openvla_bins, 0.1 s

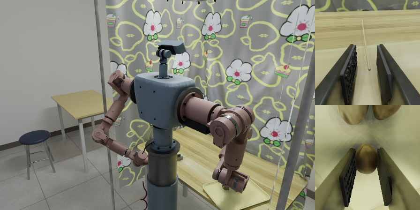R 384 458 1175, -9 99 10, 2 11 -99, 22. L 157 364 1459, 87 3 49, 46 29 -84, 22. Camera 834, 0 -95 -33

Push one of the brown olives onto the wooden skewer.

128 128 128 128 128 128 59 125 127 130 128 125 127 69
